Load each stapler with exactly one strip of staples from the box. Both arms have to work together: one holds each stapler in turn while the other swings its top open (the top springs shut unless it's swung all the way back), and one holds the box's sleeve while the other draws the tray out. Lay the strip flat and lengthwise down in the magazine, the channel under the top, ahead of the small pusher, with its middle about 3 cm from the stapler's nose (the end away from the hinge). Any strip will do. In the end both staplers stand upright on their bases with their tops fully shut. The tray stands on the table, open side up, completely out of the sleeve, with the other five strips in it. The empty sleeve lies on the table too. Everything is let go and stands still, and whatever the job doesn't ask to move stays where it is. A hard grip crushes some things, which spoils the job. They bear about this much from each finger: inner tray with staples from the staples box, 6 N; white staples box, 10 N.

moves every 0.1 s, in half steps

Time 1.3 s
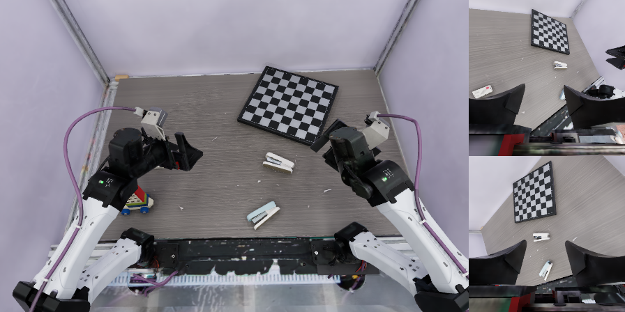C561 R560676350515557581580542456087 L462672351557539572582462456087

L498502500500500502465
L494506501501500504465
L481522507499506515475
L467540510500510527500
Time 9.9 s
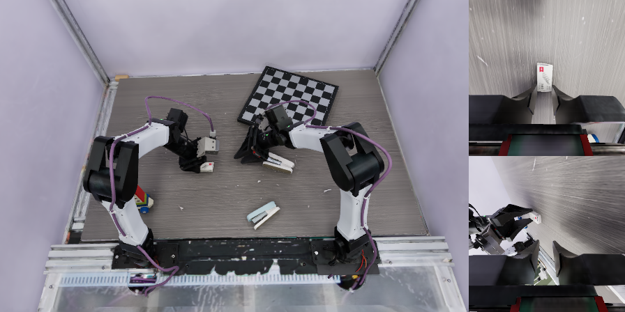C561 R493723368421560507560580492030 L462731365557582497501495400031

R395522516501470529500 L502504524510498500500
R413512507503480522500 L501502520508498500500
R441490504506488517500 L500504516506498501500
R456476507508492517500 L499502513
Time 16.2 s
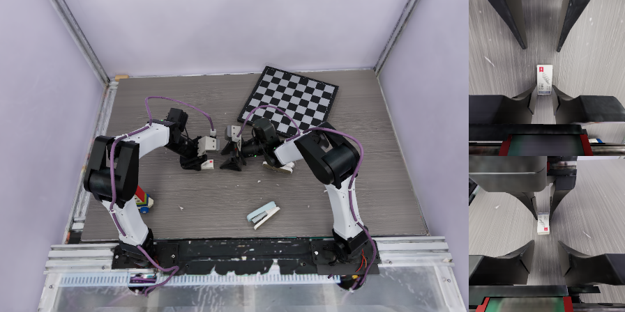C561 R478727369404527499500502600052 L463732367557582500502499400031

R505510486
R505510486
R505510486
R505508486
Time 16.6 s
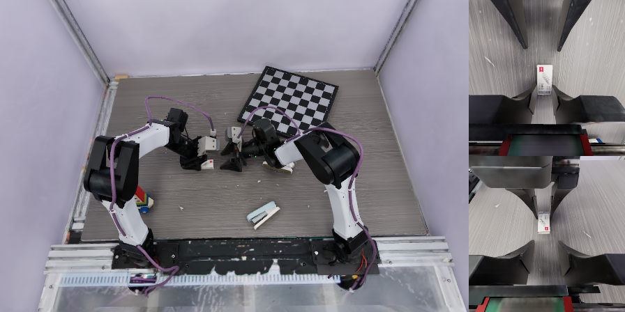C561 R479728368404527499499501600052 L463732367557582500502499400031

R504506491
R501502496
hold
hold
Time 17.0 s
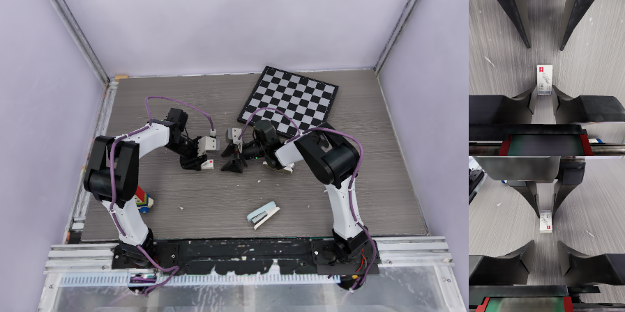C561 R479728368404527498498502600052 L463732367557582500502499400031

hold
R496500501 L500498500500500500511
R492502500 L500498500500500500511
R479506499 L498496500499502496509
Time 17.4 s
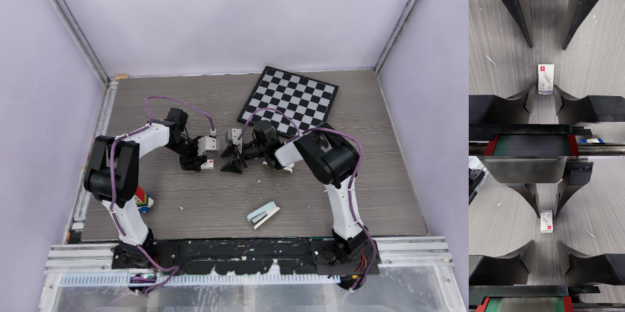C561 R478729367404527497498502600052 L462732368556583501502500400040

R467508502 L497496495497502488500
R458506506 L492494494499502480500
R452498516 L486492493499502471500
R455498519500508500500 L485492489499502469500
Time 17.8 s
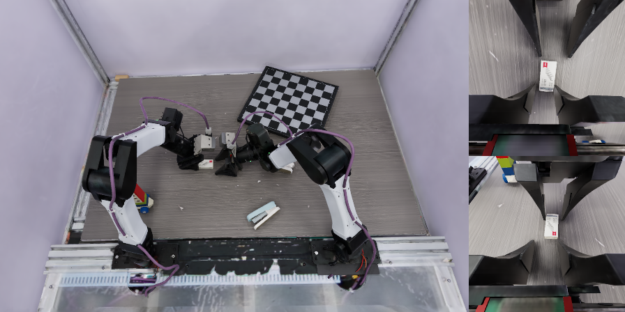C561 R473731365404526494494501600052 L460732369561579503504500400041

R459500518500508498500 L488494484497502470500
R470500520500510498500 L497494480498504476500
R478500520498510499500 L503494481497506480500
R488500519497510497500 L509496479497506486500
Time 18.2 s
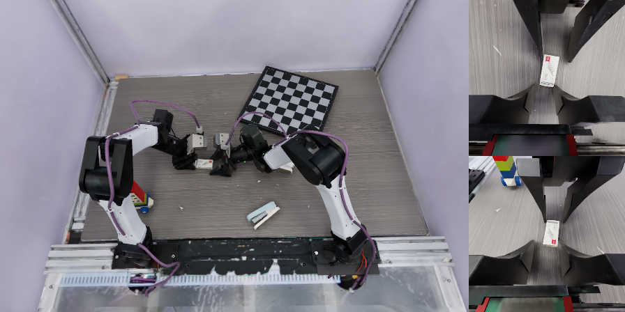C561 R469731365404526494494500600052 L457732370567574504505501400041

R493500520497510497500 L509496479497506488500
R495500520497510497500 L509496479496504491500
R496500517497508497500 L509496479496504491500
R496500517497508497500 L508496482496504491500
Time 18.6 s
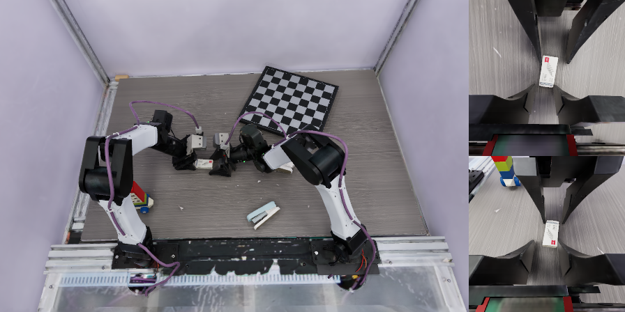C561 R468731365404526495494500600052 L458732369569573503504501400041

R496500517497508497500 L506496484497502495500
R498500515497508497500 L503496489
R499500511498506499500 L502498491
R501502504 L501498494
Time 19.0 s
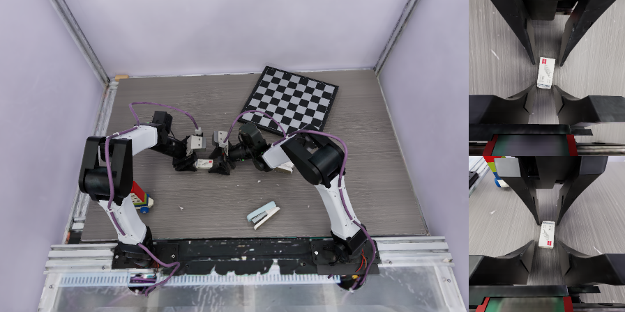C561 R468731367404527498498501600052 L459732368570571502503500400041

L499498494
L499498494
L499498496
L498498499
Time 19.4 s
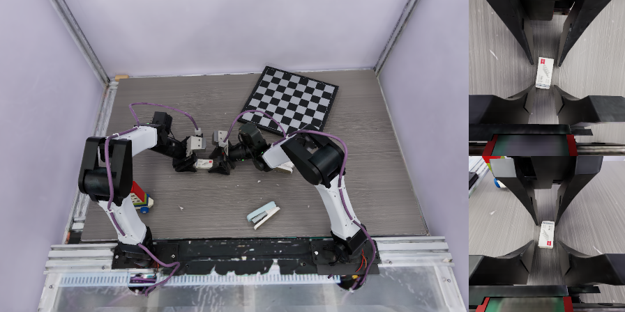C561 R468731367404527498498501600052 L459732367570571502503500400041

L498498500
L496498501
hold
hold
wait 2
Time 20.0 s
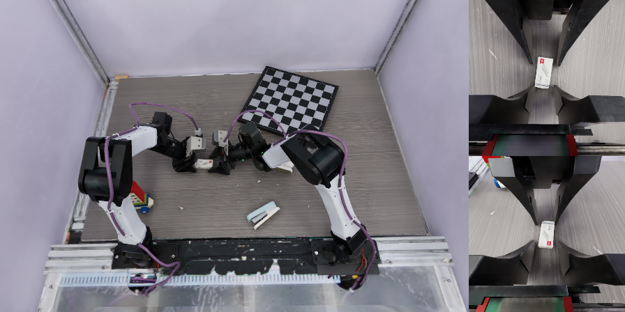C561 R468731367404527498498501600052 L459732367570571501503499400041

hold
L499498504
L501498504
L501498504
L501498504
L499498504
R502502500500500500477 L499498504
R502502500500500500478 L499498504
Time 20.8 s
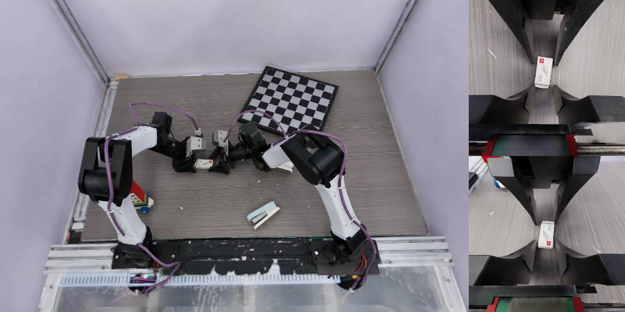C561 R468731367404527498498501600045 L458732367570571501503499400041

R501500498500498500484 L501498504
R501500498 L501498504
L501498504
L501498504
L501498504
L501498504
L501498504
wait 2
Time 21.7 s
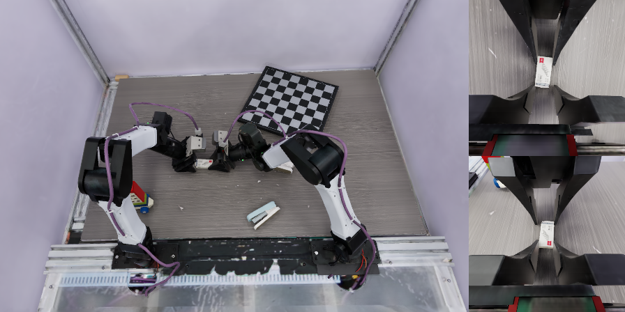C561 R468731367404527498498501600031 L458732367569572501503499400041

hold
hold
hold
hold
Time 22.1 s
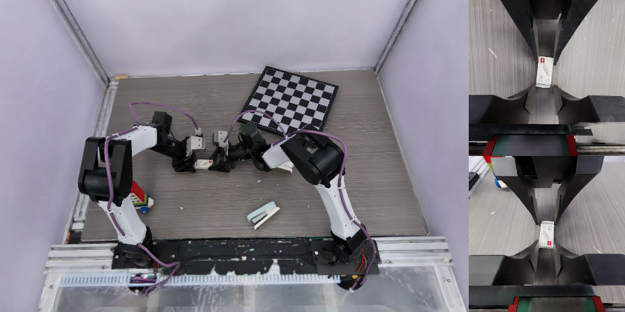C561 R468731367404527497497501600031 L458731367569572502503499400041

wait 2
L502498501501506498500
L500498500501512498500
L500500500500514498500
L501506496498516499500
L499514488493512498500
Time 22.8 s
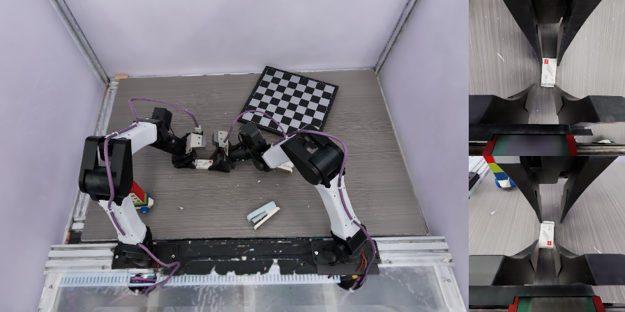C561 R468731367404527497497501600031 L458729370569572501498502400041

L498516484493508498500
L501512485493504498500
L501512487493502498500
L501512487493502498500
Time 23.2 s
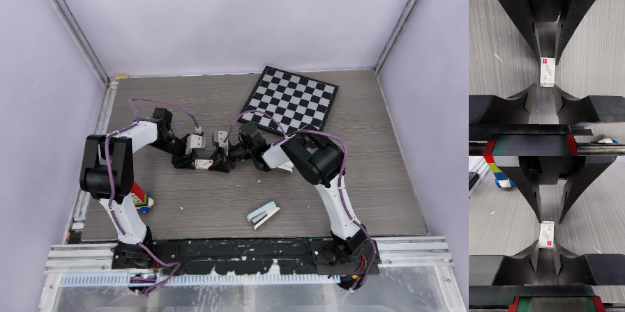C561 R468731367404527497497501600031 L458730369569572499496502400041

L501510489493502498500
L500508492495502497484
L501504494497500497484
L501500498500500498488
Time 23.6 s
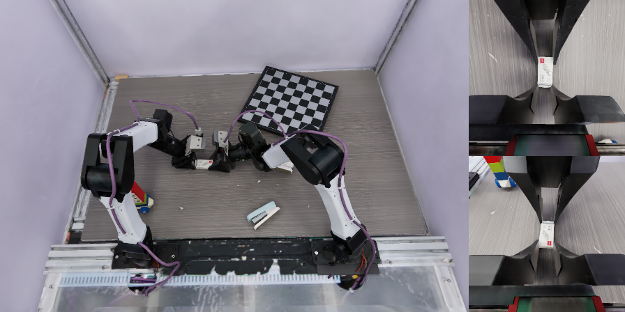C561 R468731367404527497497501600031 L458731368570572496496499400027

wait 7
L498500499
L496500499
L484500500
L473498500
L459498500
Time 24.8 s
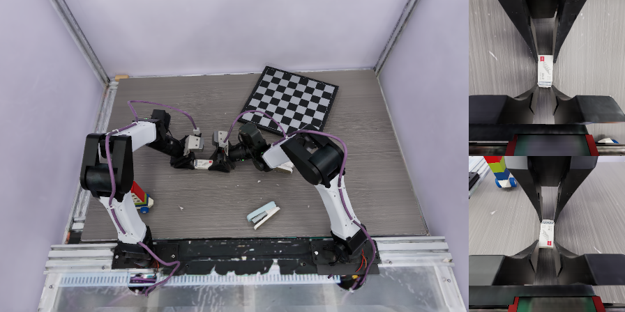C561 R468731367404527497497501600031 L456731368570571497496499400027

L452498499
L452498499
L453498501
L453498501
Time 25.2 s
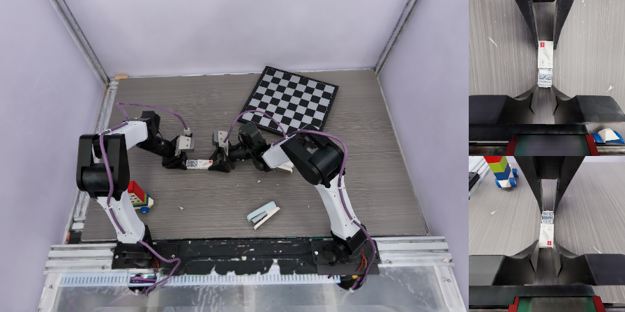C561 R468731367404527497497501600031 L449731368571571498497500400027

L453498503
L453498501
L453498501
L459498500
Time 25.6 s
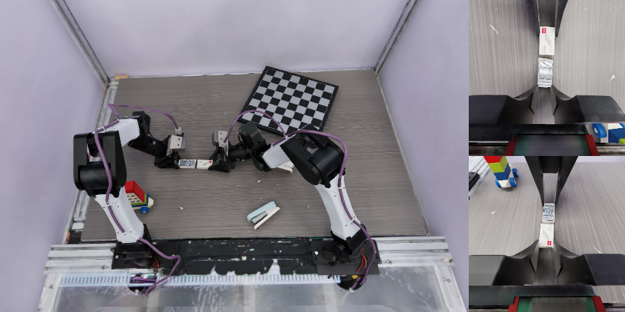C561 R468731367404527497497501600031 L443731369571570498497500400027

L463498499
L472498497
L481498497
L487500497
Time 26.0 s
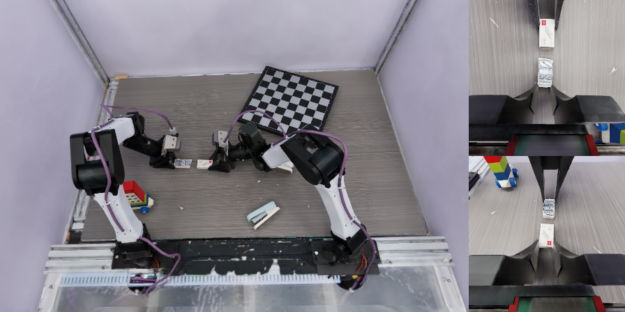C561 R468731367404527497497501600031 L440731369571570498497501400027

L491500498
L492500500
L492500500
L492500500
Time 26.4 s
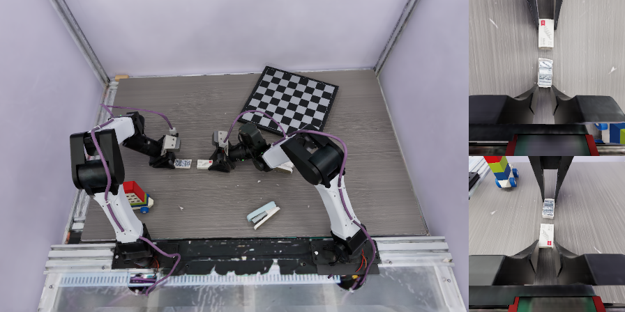C561 R468731367404527497497501600031 L439730369571570497496501400027

L492500500
L493502498
L493504496
L493504498
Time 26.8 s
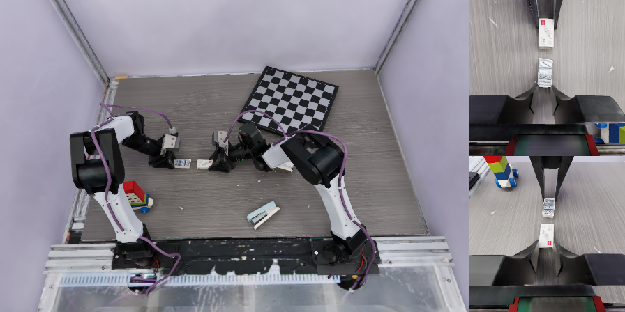C561 R468731367404527497497501600031 L439730369571570497496499400027

L496504499
hold
hold
hold
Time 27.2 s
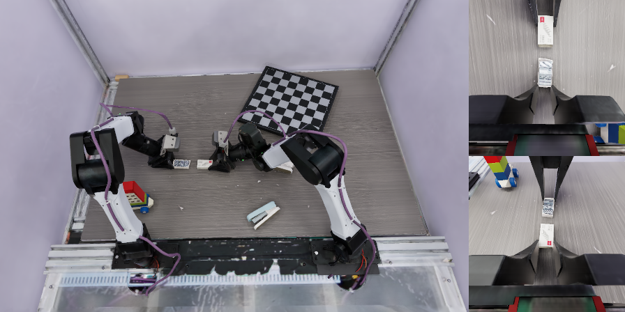C561 R468731367404527497497501600031 L438731368570571496495499400027

hold
hold
R508488498500502500515 L500500502500500500513
R514472497500502500515 L500500502500500500513
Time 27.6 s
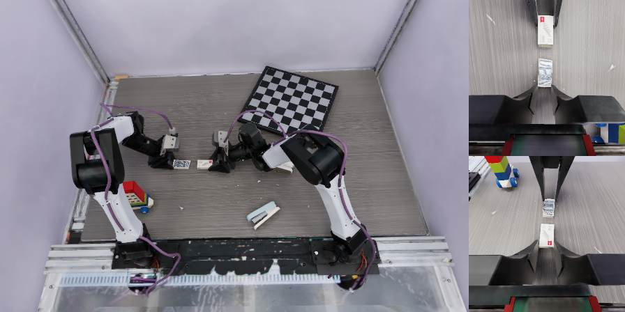C561 R468731366404527496497502600039 L438731368570571496495499400034

R514464499502502500512 L499496504502500500510
R511456501 L498492509504500501500
R510442508512500507500 L495484514506500501500
R512428514519498512500 L494476516508500500500
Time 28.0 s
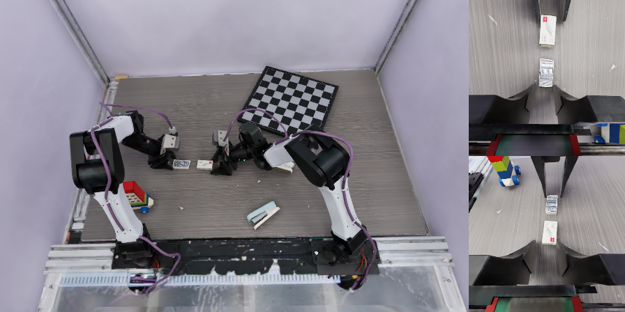C561 R470730365405531495498507600046 L438730370570571497495500400039

R547430499520496499500 L490458511506500501500
R582436482518494483500 L490444500
R621448441519486462500 L489430490498500500500
R643460411522478447500 L490420484496500499500
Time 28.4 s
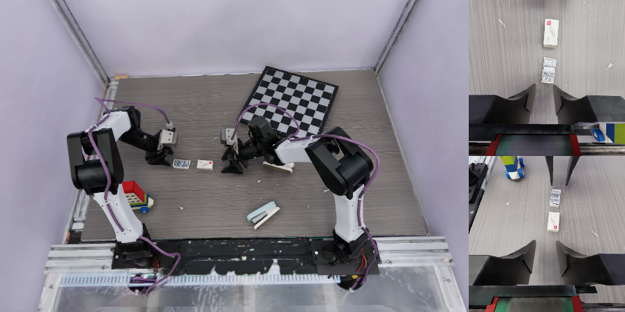C561 R480723362408539496497504600046 L437726371570571497496501400039

R644474392524468438513 L492432483
R643486386525460434513 L495448481
R634492393521450435509 L497468480
R627490397519444436500 L501476485
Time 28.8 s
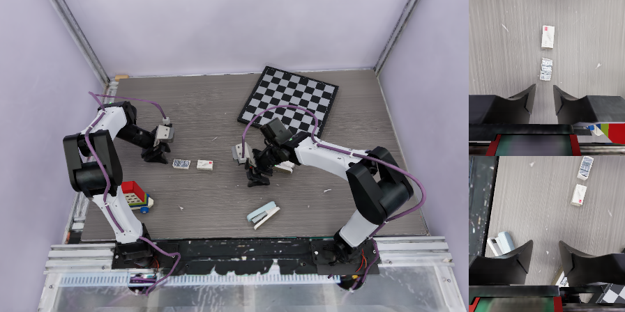C561 R503717345428569487480498598058 L436720370570571495496498400039

R611484407517438444500 L500478492
R598478412516432455500 L499478496
R580484423515438468500 L498478499
R563492431513446476500 L498480499
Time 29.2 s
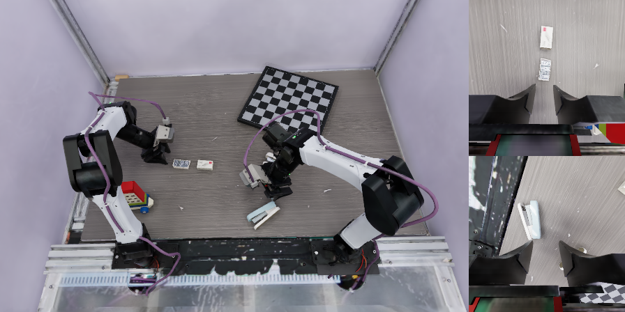C561 R518716331453584473454503589058 L436719369571571495496497400039

R537506450512460489500 L498482499
R519522460509472496500 L498488500
R508530475506482501500 L500496500
R496528491507488504500
